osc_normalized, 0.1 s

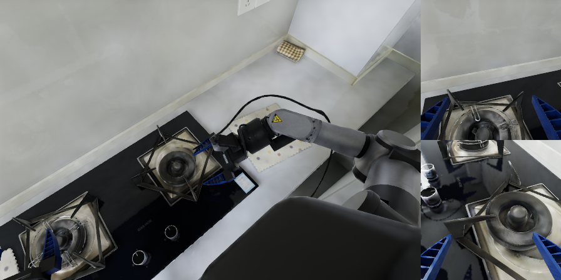R 371 -145 76, 29 81 -50, 94 -34 0, 102. L 437 308 189, 92 -28 -27, -28 -96 5, 102. Camera 138 11 741, 39 -32 -87, -63 -77 0

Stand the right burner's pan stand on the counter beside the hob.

[-0.061, 0.048, -0.012, -0.005, -0.003, 0.058, -1.00, 0.000, 0.000, 0.000, 0.000, 0.000, 0.000, -1.00]
